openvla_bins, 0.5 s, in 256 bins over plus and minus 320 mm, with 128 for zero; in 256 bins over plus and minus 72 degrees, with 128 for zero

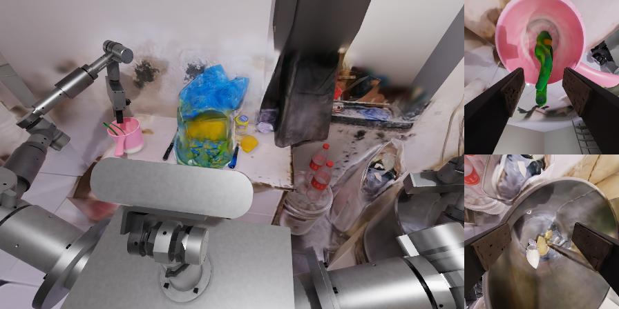R 665 132 723, 41 41 81, 91 -12 -40, 78. L -517 -169 954, -23 76 61, 54 62 -57, 47. Camera 982, 0 -69 -72

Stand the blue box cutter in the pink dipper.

128 128 128 128 128 128 255 144 129 128 143 112 140 157
